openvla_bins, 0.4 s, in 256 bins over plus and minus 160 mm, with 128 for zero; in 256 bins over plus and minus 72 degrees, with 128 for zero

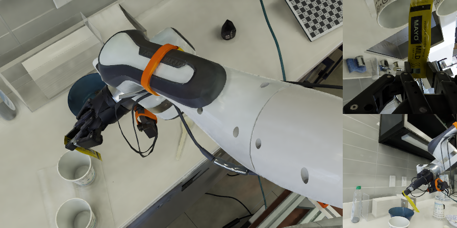R -228 62 697, -73 60 33, 23 66 -71, 28. Camera 882, 0 -45 -89

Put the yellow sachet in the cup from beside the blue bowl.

119 168 104 133 110 121 0
